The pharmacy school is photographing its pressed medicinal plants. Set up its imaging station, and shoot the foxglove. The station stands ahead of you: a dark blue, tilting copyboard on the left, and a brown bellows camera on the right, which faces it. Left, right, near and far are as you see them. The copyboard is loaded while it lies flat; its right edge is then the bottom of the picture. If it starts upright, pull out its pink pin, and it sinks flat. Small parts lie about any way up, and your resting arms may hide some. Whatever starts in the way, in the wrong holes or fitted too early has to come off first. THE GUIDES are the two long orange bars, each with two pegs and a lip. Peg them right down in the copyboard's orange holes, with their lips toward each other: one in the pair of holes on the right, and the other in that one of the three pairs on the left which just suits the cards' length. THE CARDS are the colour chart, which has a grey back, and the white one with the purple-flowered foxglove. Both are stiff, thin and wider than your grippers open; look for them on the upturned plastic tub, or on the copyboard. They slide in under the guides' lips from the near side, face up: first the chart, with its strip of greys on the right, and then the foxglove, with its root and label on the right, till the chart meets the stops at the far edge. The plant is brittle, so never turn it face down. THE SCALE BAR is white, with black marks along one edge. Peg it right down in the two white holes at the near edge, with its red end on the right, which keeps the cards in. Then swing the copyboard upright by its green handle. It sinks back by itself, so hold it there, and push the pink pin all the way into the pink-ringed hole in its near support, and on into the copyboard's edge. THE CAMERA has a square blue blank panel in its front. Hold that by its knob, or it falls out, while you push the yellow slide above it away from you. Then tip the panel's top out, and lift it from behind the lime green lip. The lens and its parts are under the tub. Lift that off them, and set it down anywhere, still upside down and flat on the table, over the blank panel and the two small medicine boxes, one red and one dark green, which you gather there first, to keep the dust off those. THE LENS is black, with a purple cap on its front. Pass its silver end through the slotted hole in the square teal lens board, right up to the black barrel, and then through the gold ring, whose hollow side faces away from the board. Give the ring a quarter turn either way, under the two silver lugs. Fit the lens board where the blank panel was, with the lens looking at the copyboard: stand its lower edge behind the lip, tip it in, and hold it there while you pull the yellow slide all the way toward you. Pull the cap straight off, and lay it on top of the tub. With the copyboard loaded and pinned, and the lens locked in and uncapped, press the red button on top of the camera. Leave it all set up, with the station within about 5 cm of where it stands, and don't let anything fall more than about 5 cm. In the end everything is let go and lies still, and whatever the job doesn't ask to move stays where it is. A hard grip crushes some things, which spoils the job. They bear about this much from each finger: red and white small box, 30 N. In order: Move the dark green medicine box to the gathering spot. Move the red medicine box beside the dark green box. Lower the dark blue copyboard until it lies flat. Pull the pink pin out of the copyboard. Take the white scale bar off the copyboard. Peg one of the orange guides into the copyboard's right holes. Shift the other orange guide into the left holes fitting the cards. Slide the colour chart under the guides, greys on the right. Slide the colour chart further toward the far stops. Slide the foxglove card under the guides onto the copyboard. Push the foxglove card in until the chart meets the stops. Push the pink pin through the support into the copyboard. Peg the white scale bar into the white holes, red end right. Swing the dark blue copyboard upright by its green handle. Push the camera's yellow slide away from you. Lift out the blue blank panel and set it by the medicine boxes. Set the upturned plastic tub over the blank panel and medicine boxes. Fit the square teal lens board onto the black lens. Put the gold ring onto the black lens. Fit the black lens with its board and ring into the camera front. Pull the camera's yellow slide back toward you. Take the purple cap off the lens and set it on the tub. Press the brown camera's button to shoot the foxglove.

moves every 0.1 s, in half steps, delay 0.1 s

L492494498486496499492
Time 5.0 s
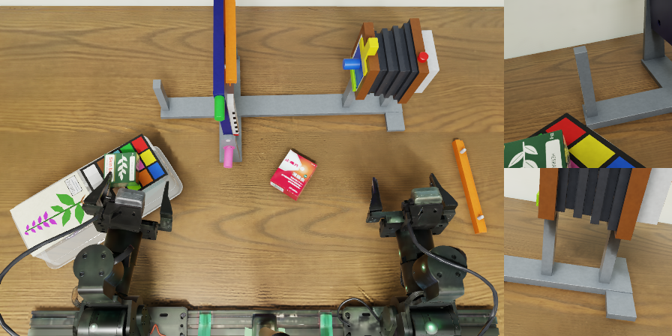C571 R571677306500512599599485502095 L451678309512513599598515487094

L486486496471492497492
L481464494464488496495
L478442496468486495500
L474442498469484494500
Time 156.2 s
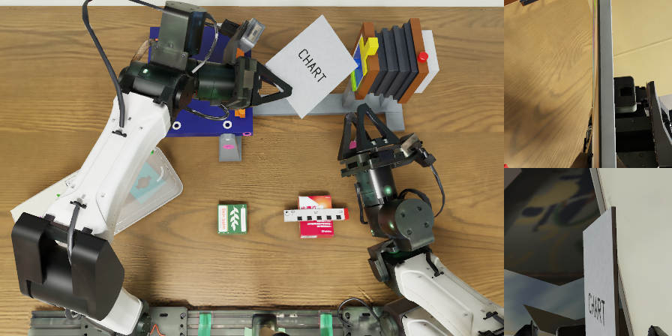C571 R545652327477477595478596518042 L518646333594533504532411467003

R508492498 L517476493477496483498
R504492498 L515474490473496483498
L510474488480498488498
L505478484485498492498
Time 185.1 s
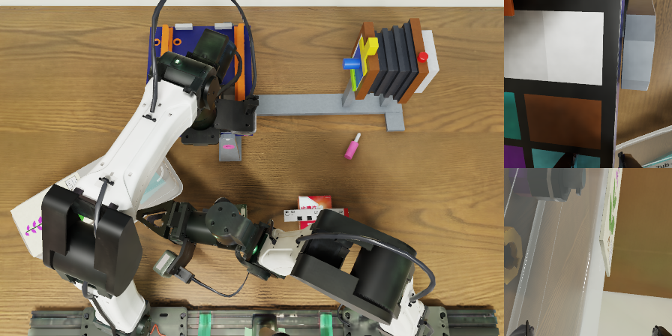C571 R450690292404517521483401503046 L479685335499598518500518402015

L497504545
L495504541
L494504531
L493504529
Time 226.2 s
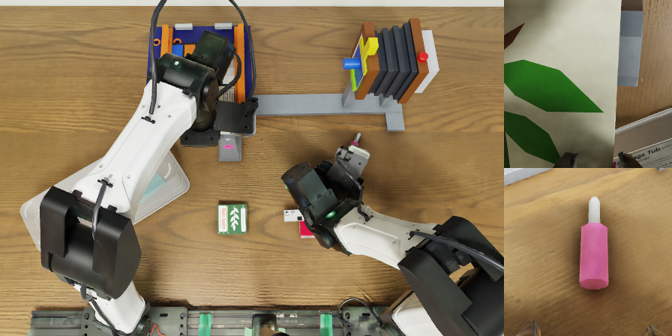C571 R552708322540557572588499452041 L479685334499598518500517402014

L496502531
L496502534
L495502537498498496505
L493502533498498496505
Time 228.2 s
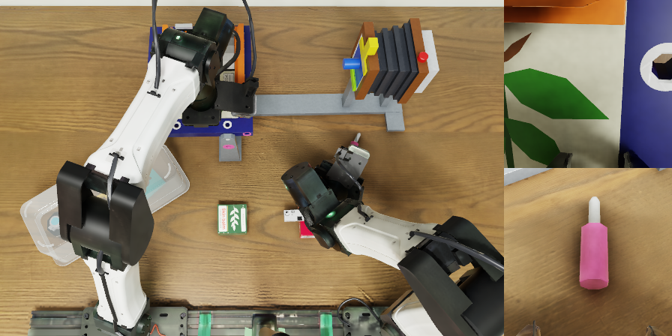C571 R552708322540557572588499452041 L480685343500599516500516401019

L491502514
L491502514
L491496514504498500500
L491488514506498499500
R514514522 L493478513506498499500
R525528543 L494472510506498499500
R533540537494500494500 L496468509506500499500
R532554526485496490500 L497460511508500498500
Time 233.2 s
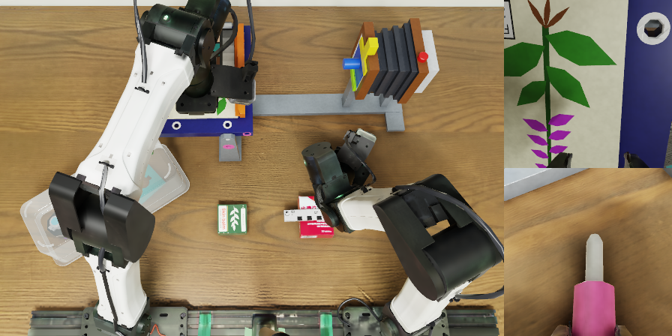C571 R559716334540557572587500451016 L479671343500598517500517402019

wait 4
R500494500502500499490
R499488503503500501490
R500458500504498503490
R500430500506498506490
R499402503507498510490
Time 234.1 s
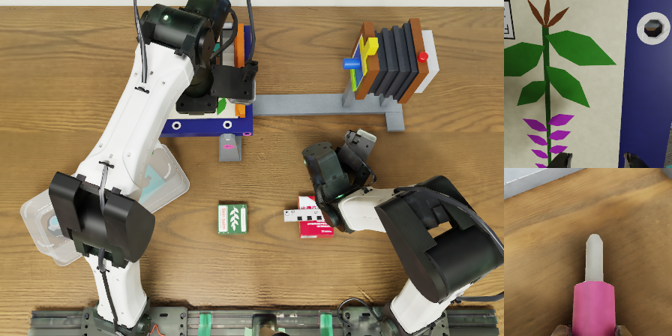C571 R559715334540558571587500451016 L479671343500598517500517402019

R498418508510500510490
R498438508506498524490
R500458500501494536490
R498464496501492545490 L525494482498502496528
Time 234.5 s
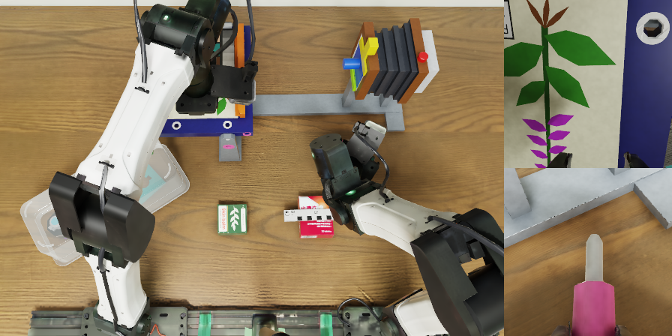C571 R559704333536559572588505452016 L479671343500599517500517401019

R491470496504490546490 L546488464495502491528
R488488490499490541490 L560484455494500489513
R490498485497488540490 L580482446494502485500
R491502480496488539490 L587486442492502481500
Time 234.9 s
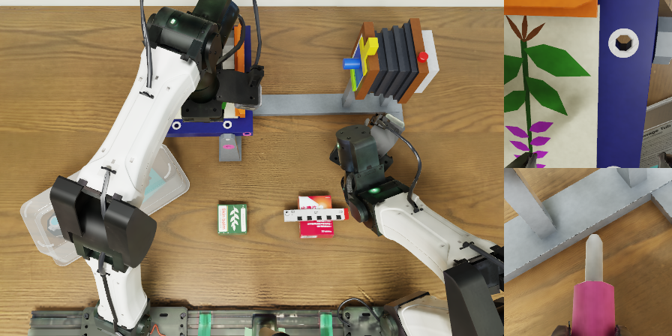C571 R560698335521563575586524455016 L483670338501599515501515401046

R491502480496488539490 L583492442492502481500
R489498479497486538490 L582502438491500482500
R489494479498486539490 L583508435491500482500
R487492480500486538490 L581512439491500482500
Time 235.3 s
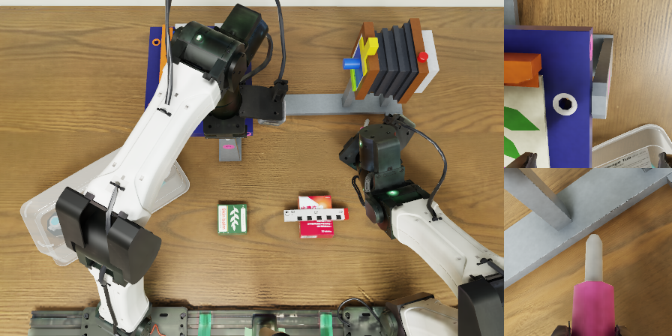C571 R560697334507565576582539459016 L493669329506599512501512401046

R485488481503484539490 L580516442492500481500
R484490479503484539490 L579522440492500481500
R482486480505484538490 L576522439492500484500
R481484481507482539490 L575526437490500485500
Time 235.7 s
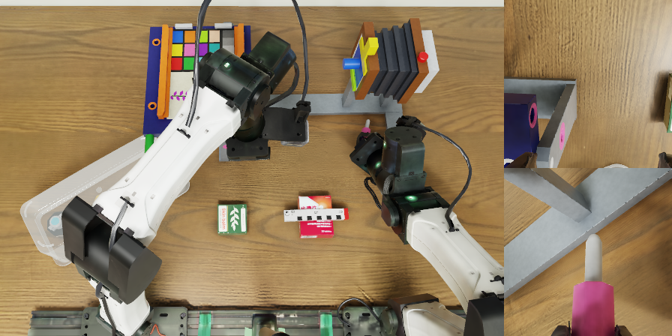C571 R561695333492564577576554463016 L504673320512599509501509400046

R482482480507480539490 L575530437492498484500
R482484480506480537490 L572530439492498486500
R480482479508478536490 L571530437491500487500
R477480478509476538490 L573530436490500485500
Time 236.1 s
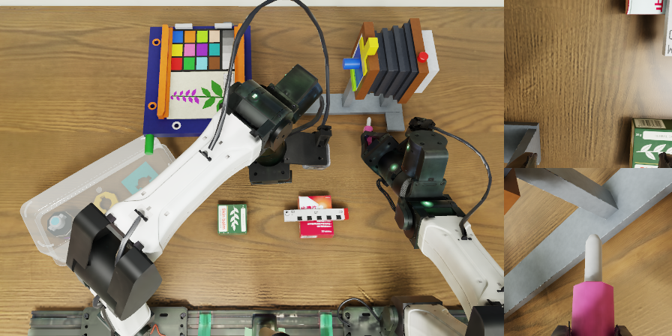C571 R562692332478557579568567471016 L513679312516598507501507400046

R479480477508476536490 L569530438491500487500
R478478476510474536490 L568532436491500487500
R477478474509474534490 L567532439491500487500
R477484474508474532490 L560530443491500487500
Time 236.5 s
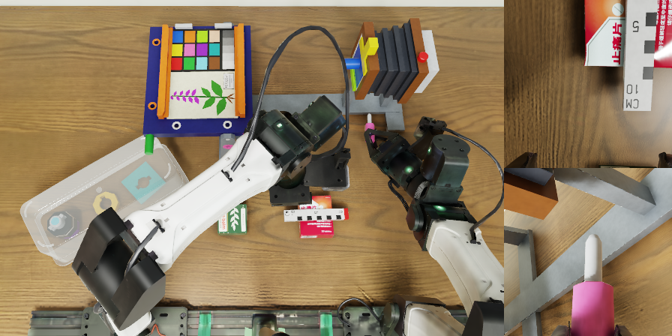C571 R562688332464547581559579481016 L522685304520598505501504400046

R476490476505478527490 L548522454493500490500
R478494476504478525490 L535524468494500492500
R481498474502478526490 L530528480494500494500
R484498474502478524490 L526530484495502496500
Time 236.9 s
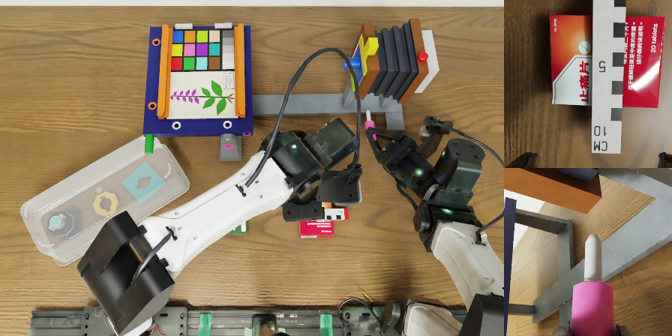C571 R561684331453536580551586492016 L528689299524597504503503400046

R482500475501480522490 L526530484494504497500
R481500476501480520490 L525530482494504497500
R483504477497486515490 L521528484495504498500
R485502476498484517490 L518526483493504499500
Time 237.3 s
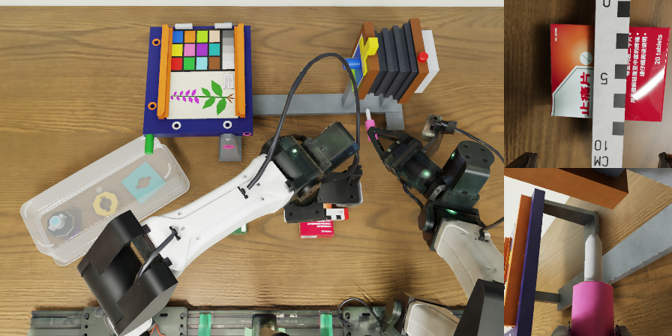C571 R560682330445529578545589499016 L529691299525597504504504400046

R488496477502482517490 L518522483493504499500
R490494476504478520490 L518520483493504499500
R487496475502476521490 L517520484493506499500
R484502474499480519490 L517520484493506499500
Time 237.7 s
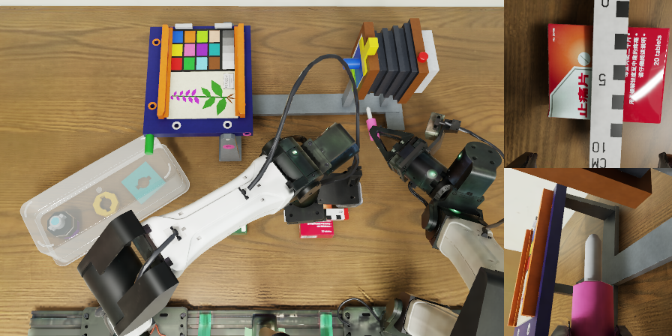C571 R561680330439522576540592506016 L529691298525597504504503400046

R485506476496486514490 L514520488494504501500
R486508478494490510490 L509514491
R490510481493492508490 L505506497
R493510483495494507490 L504498500
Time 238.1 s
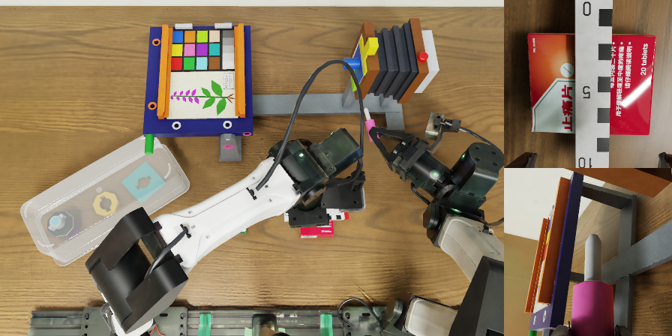C571 R560679329434518573535593509016 L531694297525597501502500400046

R494510485494496506490
R493508488496496505490
R496504493
R497502495
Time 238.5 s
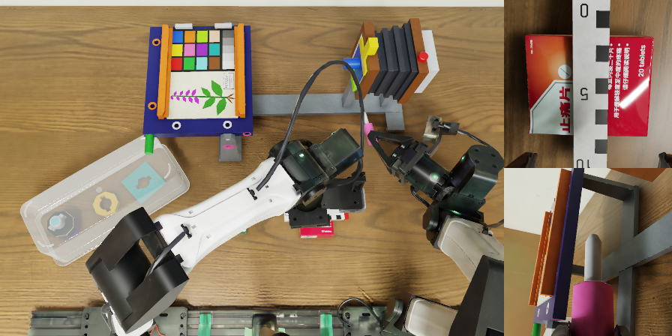C571 R559680328432518571533594508016 L531694296525597501502500400046

hold
L502498504
L502498504
L502498504
L502496504
L501496502
L501496502
L501496502
L501496502
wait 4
L508524502
L513544502
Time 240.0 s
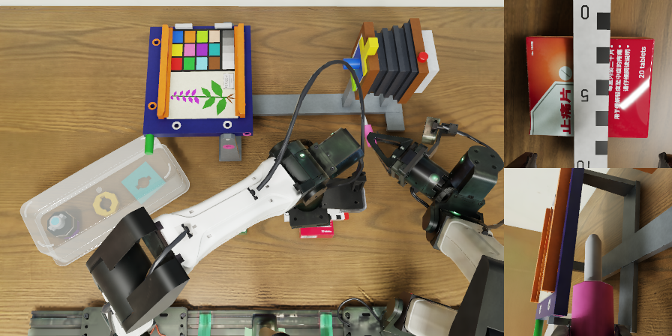C571 R559680327431518571532594508016 L532694297526597501502501400046

L510560497
L493558488496500509500
L489556488496500509500
L490550490497500506500
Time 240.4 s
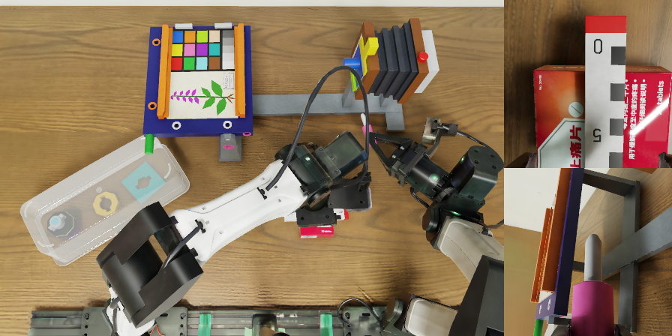C571 R559680327431518571532594508016 L536699298529596503502502400046

L488550490496500509500
L484550488494500510500
L485542490496500509500
L487540489496500509500
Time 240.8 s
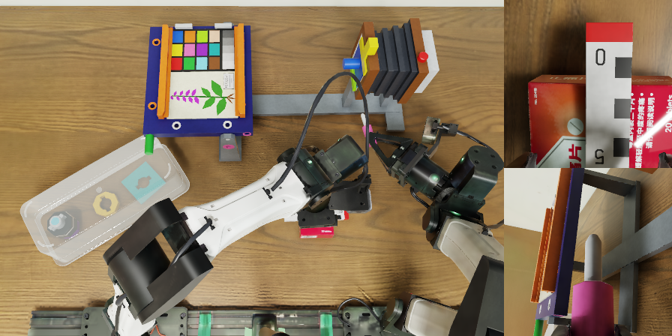C571 R559680327431518571532594508016 L537703298529596503502502400046

L487540489496500509500
L487542489496500509500
L484540488498500508500
L483534489498500508500
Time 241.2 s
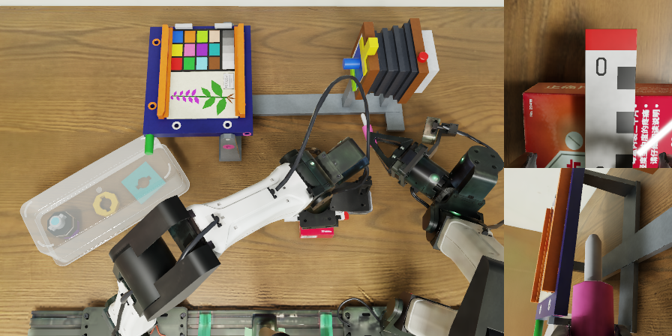C571 R559680327431518571532594508016 L538705299529596503502502400046

L480530488496500509500
L481526490498500508500
L481526490498500508500
L481524490498500508500
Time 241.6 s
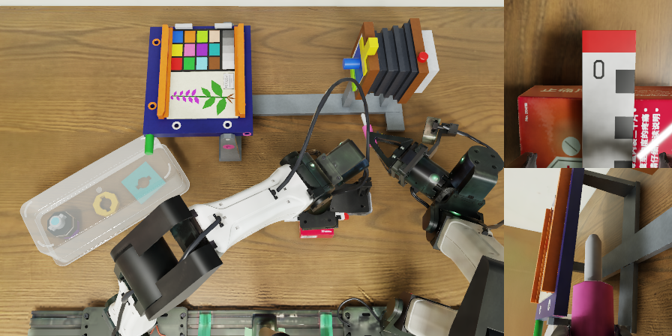C571 R559680327432518571532594508016 L538706298529596503502502400046

L481524490498500508500
L485518492497500506500
L489512497
L495506498
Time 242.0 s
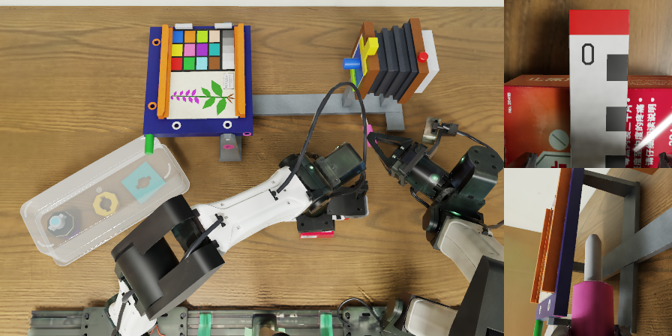C571 R559680327432518571532594508016 L536709297527596501502501400046

L496504500
L496502500
hold
hold
hold
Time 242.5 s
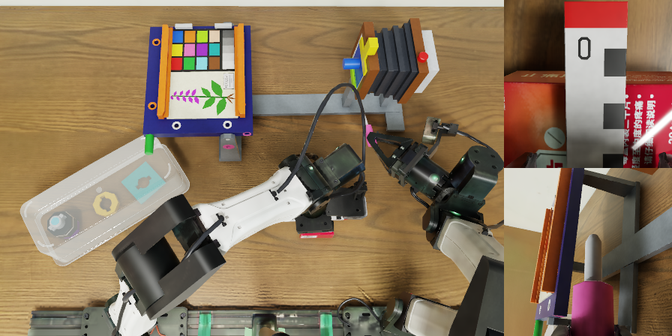C571 R559680327432518571532594508016 L536709297526597501502500400046

L498500501500500500464
L498500501500500500464
L498500501500500500483
L500500500500500500490
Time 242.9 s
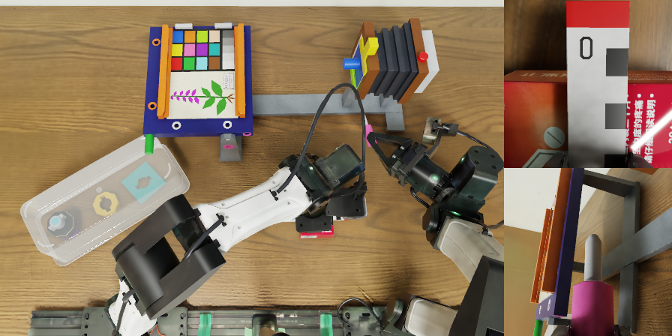C571 R559680327432518571532594508016 L536709297526597501502500400021

L501500502500500500489
L501500502500500500489
hold
hold
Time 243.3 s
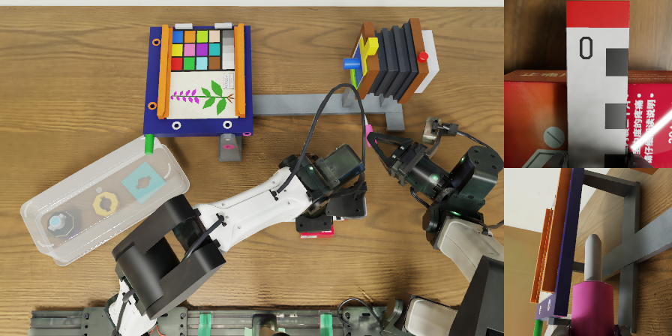C571 R559680327432518571532594508016 L536709297526597501502500400021

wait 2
L510484506504500495490
L518466513507500492490
L511420517506498490490
L507374521508498489490
L487358539511500487490
L463354558514500484490
L440366570512500484490
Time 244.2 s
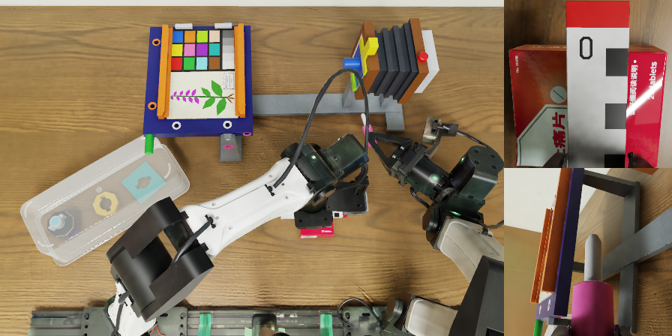C571 R559680327432518571532594508016 L532699298522598499503498400022

L433380570510504488490
L441398559509508486490
L448408548508510485490
L454416538506510486490
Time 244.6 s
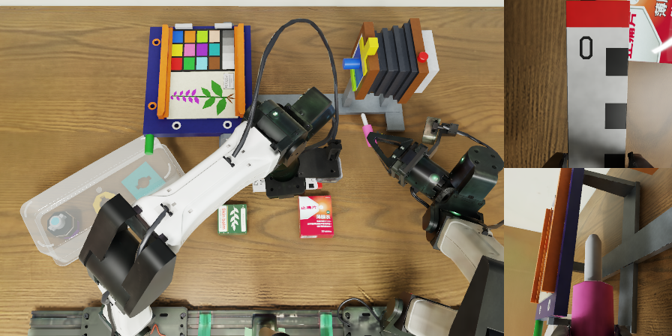C571 R559680327432518571532594508016 L518687308519598499506498400022

L457416539508510485490
L456416544511510483490
L455416547511508483490
L451422549512508484490
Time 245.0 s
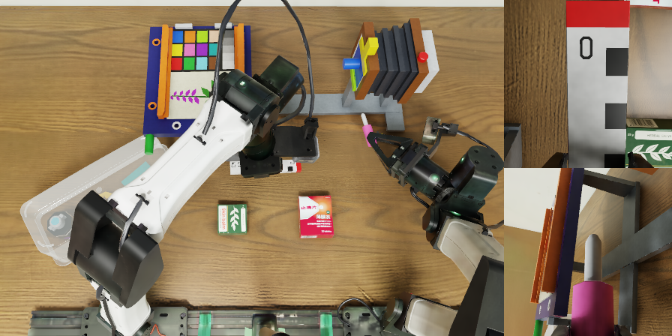C571 R559680327432518571532594508016 L508681315519598497505496400022

L450430551512510484490
L447442549510510485490
L446456552510510488490
L446468552508510489490
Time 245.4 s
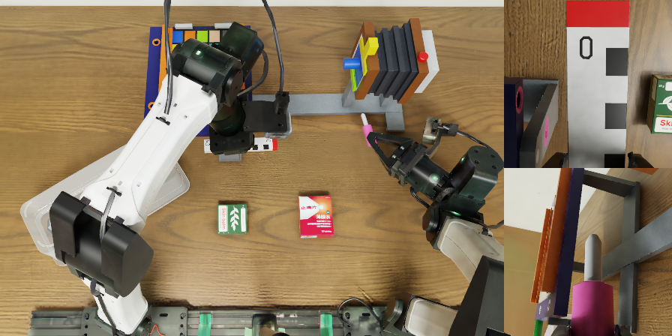C571 R559680327432518571532594508016 L496673323521598500505499400022

L446478552506510490490
L446484552506508490490
L451484549506508490490
L459484542506508490490
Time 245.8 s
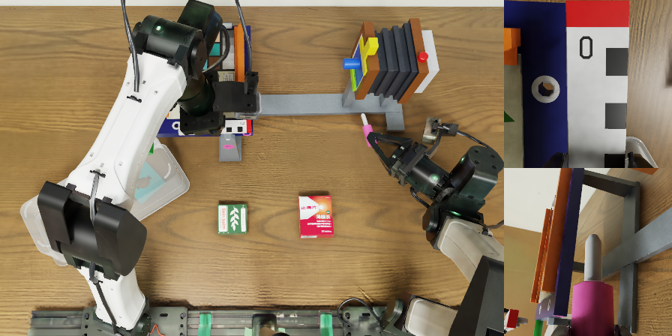C571 R559680327432518571532594508016 L485672331522598500505499400021

L469484535506508490490
L482482526506508490490
L495490516506508490490
L504498512507506492490
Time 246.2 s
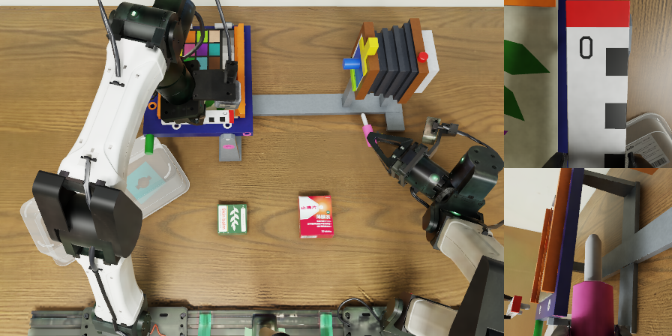C571 R559680327432518571532594508016 L478673336522598499503499400021

L506504508504504491490
L506510503502502492490
L505510502502502492490
L505508502502502492490
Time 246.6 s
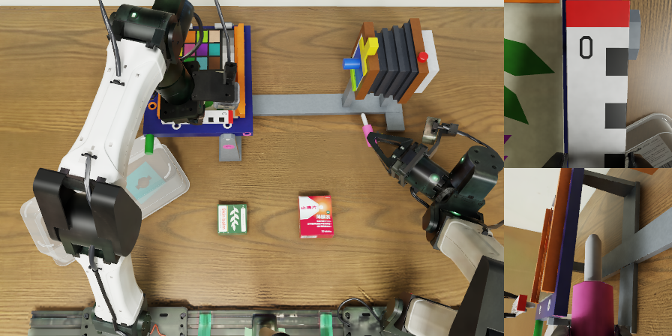C571 R559680327432518571532594508016 L478675336522598499502499400021

L504504503504502491490
L504500503504502491490
L505492502504502491490
L505486502505500493490
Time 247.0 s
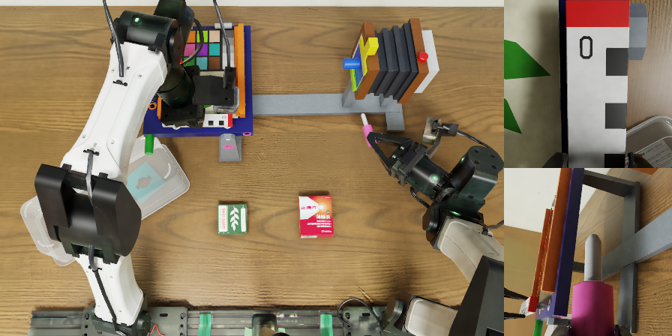C571 R559680327432518571532594508016 L477679336522598498501498400021

L508484502505500493490
L508484502505500493490
L508484502505500493490
L505484502505500493490
L504486500503500494490
L502486499504500495490
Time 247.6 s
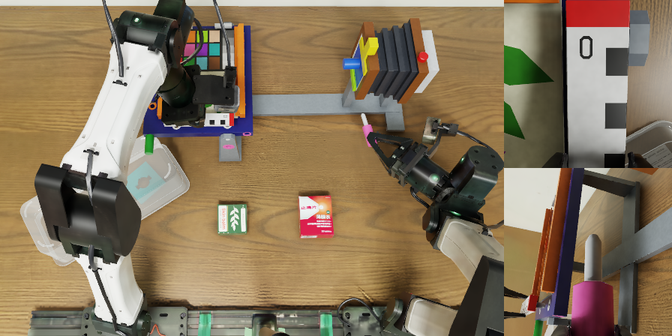C571 R559680327432518571532594508016 L478679337524597499501499400021

L501488497
L499490498
L499494498
L498498501
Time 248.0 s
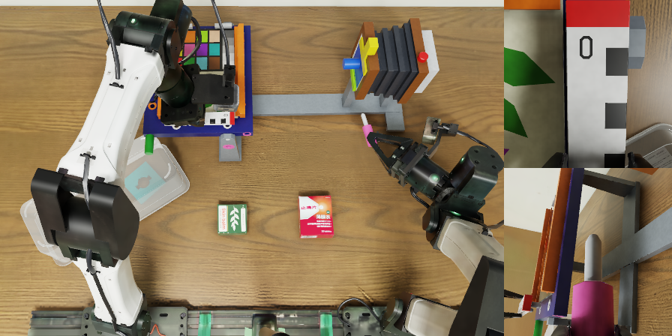C571 R559680327432518571532594508016 L478677337526597501501500400021

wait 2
L501504502
L502508504
L502510504500502500490
L503514501
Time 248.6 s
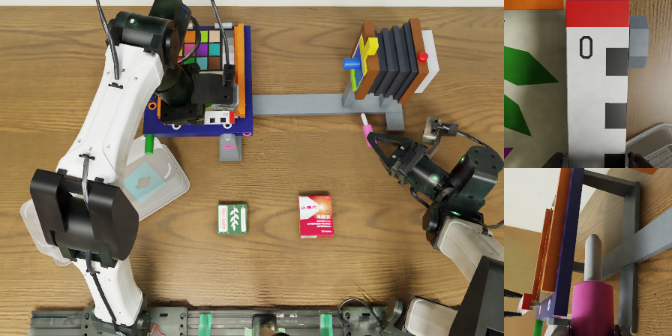C571 R559680327432518571532594508016 L478677337526597501501501400022

L503512501
L502508499
L502506499
L502506499
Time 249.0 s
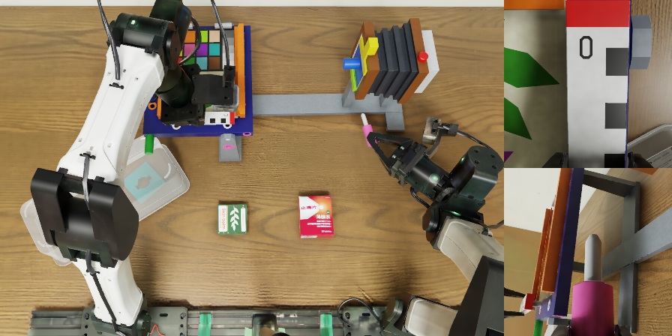C571 R559680327432518571532594508016 L478678337526597501500501400021

L502506499
L503506501
L503504501
L503504501
L503504501
L503504501
L503504501
L502504499
L500504500
L500504500
L500504500
L500504500
L500504500
hold
L500504500
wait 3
L500506500
L501510502497500499490
L500514500
L500516500496500500490
L500516500496500500490
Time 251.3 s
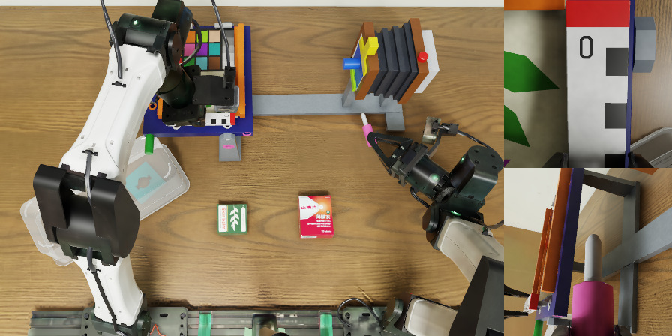C571 R559680327432518571532594508016 L478680337526597500500500400021

L500516500494500501490
L499512498
L500506500
hold
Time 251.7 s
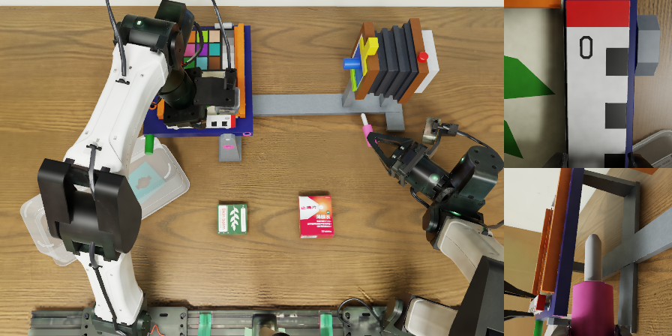C571 R559680327432518571532594508016 L479682337526597497500497400021

hold
hold
L502504499504502500490
L504510498506502499490
L501508497509502500490
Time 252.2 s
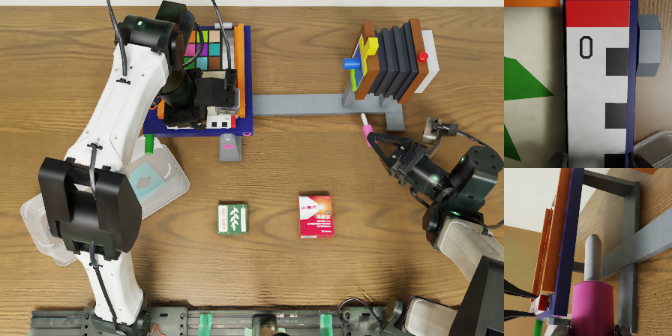C571 R559680327432518571532594508016 L479683337526597497500497400021

L499504498507500501490
L499510498
L499510498
L499510498
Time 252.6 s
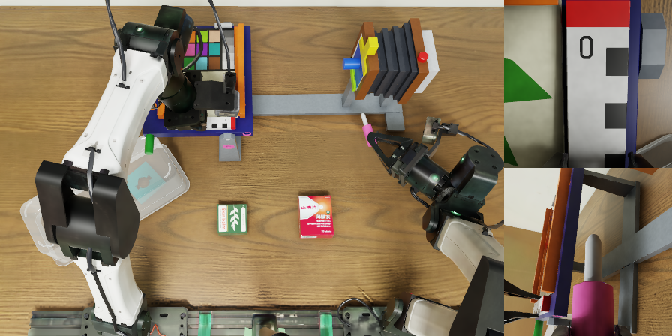C571 R559680327432518571532594508016 L479684337527596500500500400022

L499510498
L499510498
L497510499
L499510498
L499510498
L499510498
L499510498
L497506499500500500514
L496502502500500500514
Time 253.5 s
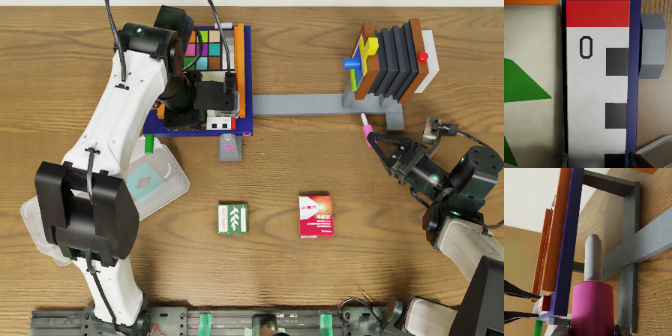C571 R559680327432518571532594508016 L479684337527596500500500400023

L496500502500500500510
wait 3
L500506500498500501500
L498514501
R474502489493502495490 L500496504
R445504477485502490490 L502478508500500500500
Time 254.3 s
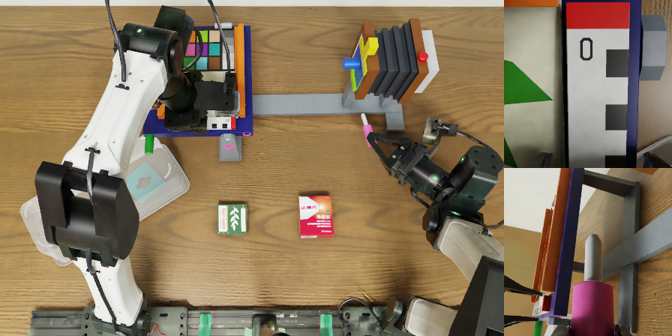C571 R559681327432519571532595506016 L479684337527596500500500400034

R426502472485504485490 L503460514504500500500
R425504474489508479490 L498436508504498500500
R429514477488512477490 L491422500
R437516479486516478490 L487422498504496498500
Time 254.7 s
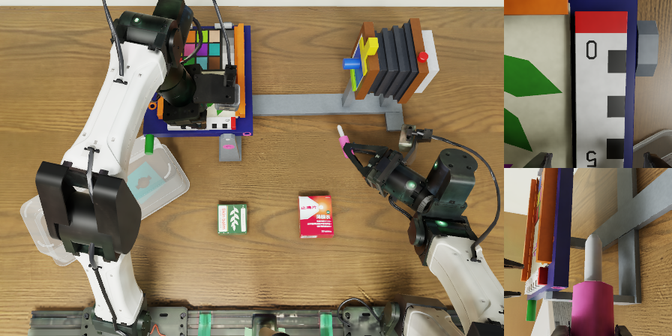C571 R545680321432529567539592500016 L479678338527596499500499400034

R440516482489520479490 L479442502503486494500
R441516484491522480490 L472458503502476492500
R447514485493522479490 L470466500502470490500
R450518486497524481490 L473466496502466487500
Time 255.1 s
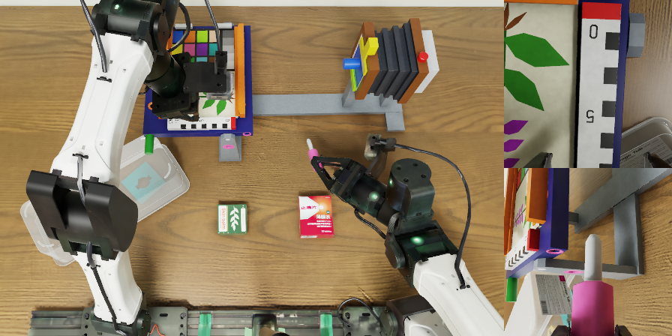C571 R531681314435540565550586497016 L476671338529596501506499400034

R449512489504526482490 L475466495506464486500
R445506491509526484490 L477464494508462485500
R471504502507526487490 L485466492505472488500
R472512506507526487490 L484470488503472489500
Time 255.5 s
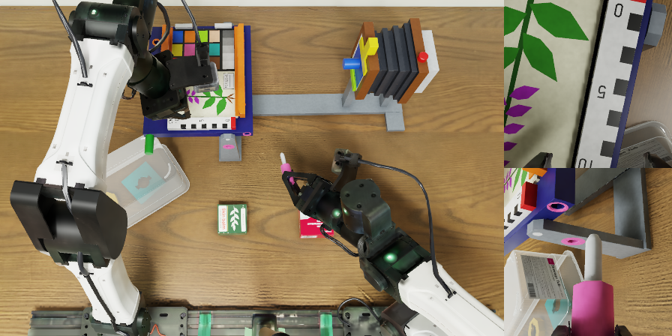C571 R519683309441545567559581498016 L472669338534594506522498402034

R456510503510524488490 L481476490504470486500
R439510496511520487490 L474476489503464485500
R437510504513522491490 L473472487503462485500
R434508512517522493490 L475472484504462482500
